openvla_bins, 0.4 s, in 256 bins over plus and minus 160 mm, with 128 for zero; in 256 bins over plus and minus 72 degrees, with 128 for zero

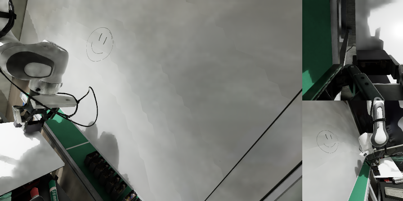R -488 104 503, -46 86 22, -42 1 -91, 50. Camera 511, 45 -86 -23

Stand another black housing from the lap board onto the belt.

203 163 140 127 131 129 29
